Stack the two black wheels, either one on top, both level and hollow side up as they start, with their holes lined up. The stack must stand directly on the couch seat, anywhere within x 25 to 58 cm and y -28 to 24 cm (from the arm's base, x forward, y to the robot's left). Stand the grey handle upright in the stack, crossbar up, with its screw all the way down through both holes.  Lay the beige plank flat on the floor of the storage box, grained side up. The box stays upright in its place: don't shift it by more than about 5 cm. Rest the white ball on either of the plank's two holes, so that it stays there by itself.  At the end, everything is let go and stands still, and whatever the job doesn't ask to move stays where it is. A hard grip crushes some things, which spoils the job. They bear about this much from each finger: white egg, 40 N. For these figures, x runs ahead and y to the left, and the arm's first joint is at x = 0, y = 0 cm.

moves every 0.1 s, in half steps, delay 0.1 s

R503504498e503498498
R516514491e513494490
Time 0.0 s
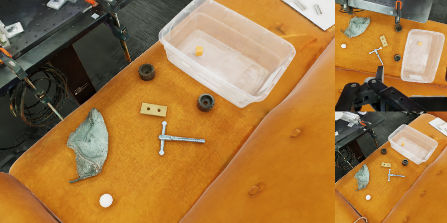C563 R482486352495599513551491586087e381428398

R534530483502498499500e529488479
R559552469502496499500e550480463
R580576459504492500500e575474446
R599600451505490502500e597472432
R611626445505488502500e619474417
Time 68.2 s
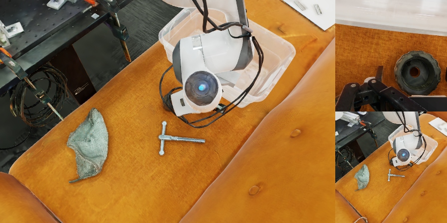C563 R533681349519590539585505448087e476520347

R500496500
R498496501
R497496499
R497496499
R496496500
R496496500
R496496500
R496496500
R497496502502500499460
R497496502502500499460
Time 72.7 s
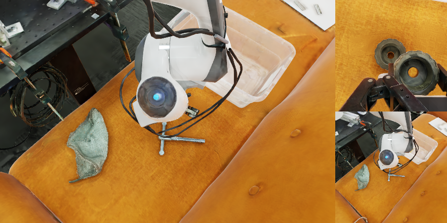C563 R507665338515589542589506455059e468500331

R500504488
R501504493
R501504497
hold
hold
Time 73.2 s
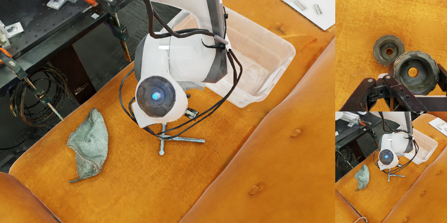C563 R507665336515590540589505455059e468499332

hold
hold
hold
R503500496
R503500496
hold
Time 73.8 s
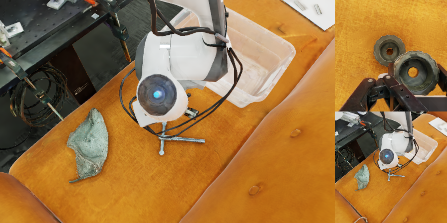C563 R507666336515591540589505455059e469499332

hold
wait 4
R495504516
R492506530
R484508550
R477510561500498500490
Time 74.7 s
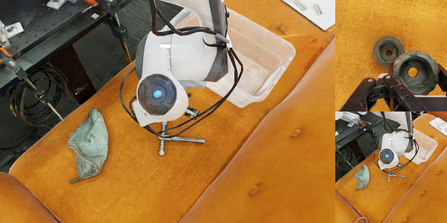C563 R507665337515590540589505454059e469500332

R476512559
R477516549
R480518539
R484518529
R486518524
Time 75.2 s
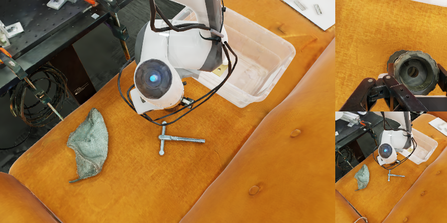C563 R504667346514591540589506455059e469501333

R489520518
R493522513
R498520508
R500518504
R504516503
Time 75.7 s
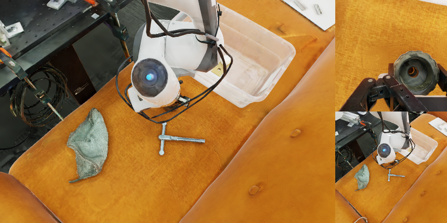C563 R502670349514590540589507455059e469503332

R505516502
R505516502
R504516503
R504516503
R504516503
